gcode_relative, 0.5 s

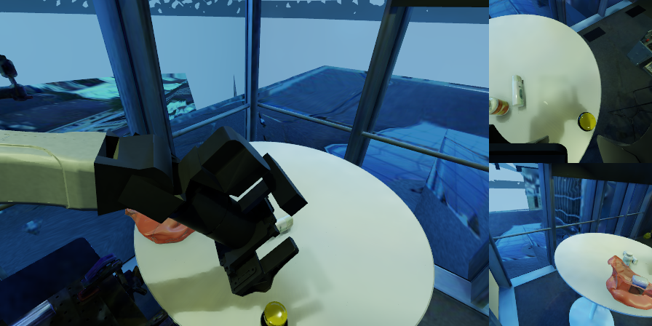R 352 -224 203, 58 -36 -73, -54 -84 -1, 74. Camera 151 -358 553, 65 54 -54, 65 -76 4

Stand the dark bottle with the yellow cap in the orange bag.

G91 G1 X-16.4 Y-18.3 Z-17.1 A0.7 B1.1 C-1.9 S74.0
